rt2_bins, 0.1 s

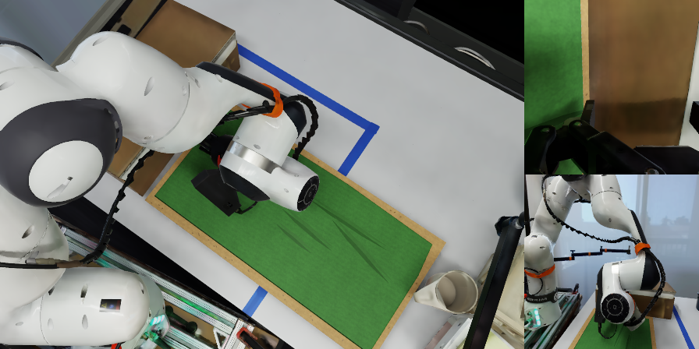R 381 55 85, 13 87 -47, 6 46 88, 89. Camera 142 -297 1051, 22 17 -96, 45 -89 -5

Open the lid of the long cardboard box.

0 128 131 129 128 128 128 0
